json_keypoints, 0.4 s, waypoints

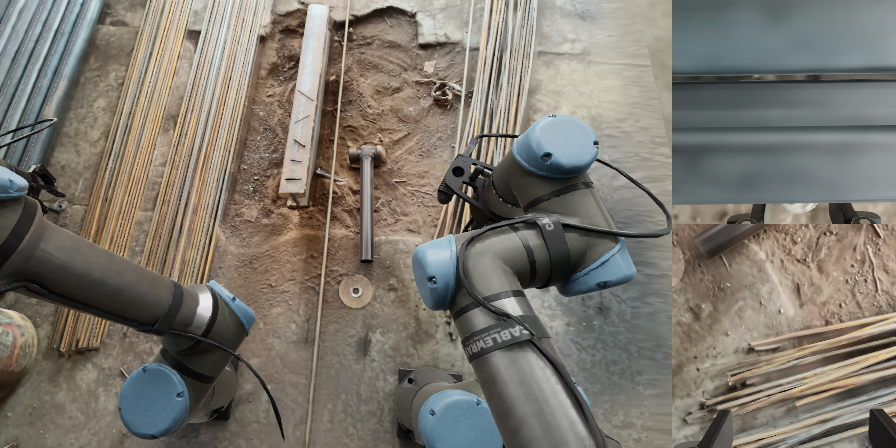R 344 -279 194, 0 -1 -100, 89 -45 0, 87. L 389 711 20, 0 0 -100, 100 0 0, 42. Camera 137 -55 848, 29 5 -96, 8 -100 -2
{"right": {"points": [344.3, -278.4, 314.2, 296.0, -255.2, 194.2, 391.9, -303.2, 194.2]}, "left": {"points": [388.3, 710.7, 140.3, 419.7, 710.7, 20.4, 357.4, 710.8, 20.2]}}

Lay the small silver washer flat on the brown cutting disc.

{"right": {"points": [344.3, -278.3, 314.3, 295.8, -255.0, 194.2, 392.1, -303.1, 194.3]}, "left": {"points": [388.4, 709.7, 128.9, 420.0, 709.5, 8.9, 357.4, 709.6, 8.8]}}
